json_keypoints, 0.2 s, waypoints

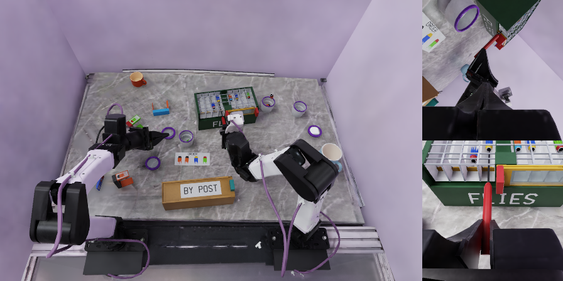R 393 -72 92, 96 16 -25, 17 -99 0, 12. L 332 159 161, 59 -59 -55, 71 6 70, 0. Camera -164 16 965, 51 -3 -86, -1 -100 2
{"right": {"points": [278.3, -91.6, 121.4, 390.4, -56.8, 91.8, 395.6, -88.0, 91.9]}, "left": {"points": [261.6, 229.9, 226.5, 339.3, 159.1, 167.8, 325.1, 158.0, 153.8]}}

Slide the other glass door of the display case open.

{"right": {"points": [280.9, -90.2, 121.4, 394.0, -61.6, 91.8, 397.3, -81.3, 91.9]}, "left": {"points": [261.7, 230.1, 226.6, 339.4, 159.2, 167.9, 325.2, 158.1, 153.9]}}
